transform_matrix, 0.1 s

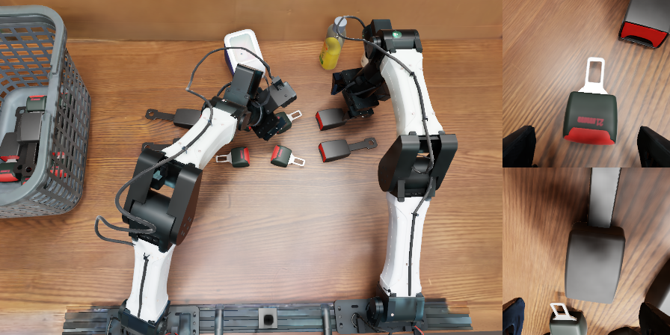R 500 -212 80, 3 27 -96, -96 -26 -10, 73. L 481 -43 72, 36 -56 -74, -86 -51 -3, 66. Camera 35 46 888, 35 -3 -94, -4 -100 1
right matrix: 0.279 -0.960 0.031 0.500 -0.928 -0.261 0.267 -0.212 -0.248 -0.103 -0.963 0.080; gripper: 0.073
left matrix: 0.363 -0.860 0.359 0.481 -0.650 -0.510 -0.564 -0.043 0.668 -0.028 -0.744 0.072; gripper: 0.066

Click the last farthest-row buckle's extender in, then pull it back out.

right matrix: 0.243 -0.968 0.060 0.507 -0.941 -0.220 0.258 -0.222 -0.237 -0.119 -0.964 0.084
left matrix: 0.282 -0.888 0.364 0.490 -0.658 -0.455 -0.600 -0.054 0.698 -0.071 -0.712 0.079; gripper: 0.068
